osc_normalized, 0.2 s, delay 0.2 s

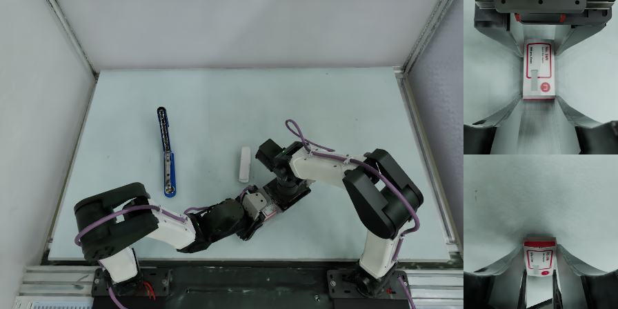R 221 -84 21, 7 -6 -100, -81 -59 -2, 39. L 180 -24 24, 50 -69 -52, -81 -59 0, 38. Camera -170 3 961, 51 4 -86, 2 -100 -4

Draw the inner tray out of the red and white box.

[0.000, -0.003, 0.000, 0.003, -0.005, -0.007, 0.18, -0.002, -0.001, 0.000, -0.003, -0.001, -0.012, 0.30]
